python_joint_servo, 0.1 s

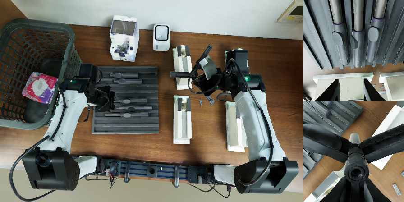R joints 3 89 79 -54 -29 -31, 363 -146 218, 35 50 -79, 69 -71 -15, 18. L joints 1 83 63 -64 25 -93, 262 182 147, 9 -43 -90, 100 6 6, 24. Camera 51 20 897, 30 2 -95, 7 -100 1
right.servo_j([0.045, 1.560, 1.377, -0.950, -0.501, -0.535])
right.gripper.move(0.018)
left.servo_j([0.018, 1.457, 1.102, -1.126, 0.444, -1.625])
left.gripper.move(0.024)

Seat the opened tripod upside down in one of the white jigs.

right.servo_j([-0.033, 1.611, 1.472, -0.982, -0.443, -0.516])
right.gripper.move(0.000)
left.servo_j([-0.018, 1.423, 1.049, -1.092, 0.341, -1.680])
